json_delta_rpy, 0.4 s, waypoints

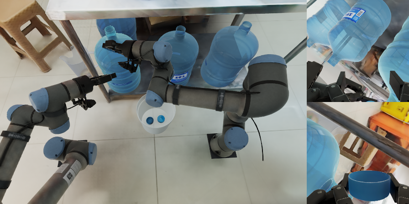R 402 156 599, 46 81 -37, -28 53 80, 57. L 274 154 551, 60 -66 -44, 34 72 -61, 67. Camera -167 -26 1181, 43 -2 -90, -5 -100 0

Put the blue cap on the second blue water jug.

{"right": {"position": {"x": 32.9, "y": 10.2, "z": 22.9}, "rotation": {"roll": -9.6, "pitch": -20.5, "yaw": 4.6}, "grip": 0.46}, "left": {"position": {"x": 0.0, "y": 0.0, "z": -0.1}}}
